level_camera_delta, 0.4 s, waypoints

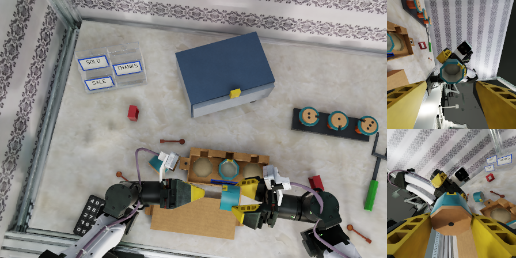R 102 739 15, -99 7 15, 16 65 75, 58. L 15 743 29, 100 -5 0, -5 -100 -6, 81. Camera 946, 0 97 24, 100 0 0

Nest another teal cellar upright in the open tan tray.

R500500500500500500459 L550497491502517499501
